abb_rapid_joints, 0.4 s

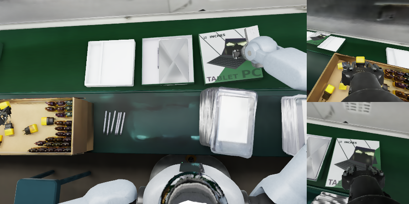R joints -123 -56 65 87 141 -28 20, 618 -223 103, 37 7 -93, 20 -98 1, 33. L joints 40 39 40 -82 -116 6 32, 322 789 281, 70 20 -69, 27 -96 -1, 38. Camera 135 5 1192, 23 15 -96, 3 -99 -14
T_ROB_R: MoveAbsJ [-123.0,-56.4,64.6,86.7,141.2,-28.2,19.9], vmax, fine, tool0;
T_ROB_R: g_MoveTo 33.5;
T_ROB_L: MoveAbsJ [40.3,39.2,40.3,-82.0,-116.3,6.3,32.3], vmax, fine, tool0;
T_ROB_L: g_MoveTo 37.6;

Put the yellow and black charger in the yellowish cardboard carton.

T_ROB_R: g_MoveTo 34.0;
T_ROB_L: MoveAbsJ [43.3,32.6,40.8,-78.0,-114.3,5.9,31.5], vmax, fine, tool0;
T_ROB_L: g_MoveTo 0.0;
